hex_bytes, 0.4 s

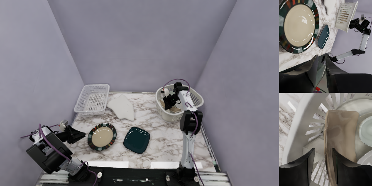R 249 770 606, -48 84 24, 62 14 77, 42. L -362 735 337, 64 46 61, 33 -89 32, 19. Camera 902, 1 71 71, 100 -2 0

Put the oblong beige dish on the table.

8158168848098067F4839800800800800800800CD4
